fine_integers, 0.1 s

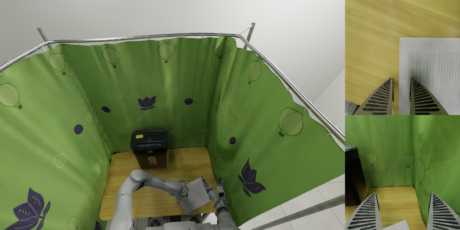R 352 -269 341, 93 -3 -38, -3 -100 0, 119. L 302 -49 19, 0 0 -100, 34 -94 0, 39. Camera -51 27 1428, 69 -4 -72, -6 -100 -1
35204,-26875,34108,25932,-383,17458,11921,30195,-4936,1945,-30886,-5469,-4,3943

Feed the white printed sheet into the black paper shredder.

35204,-26875,34108,25932,-383,17458,11921,30209,-4943,1642,-30904,-5406,-20,4000
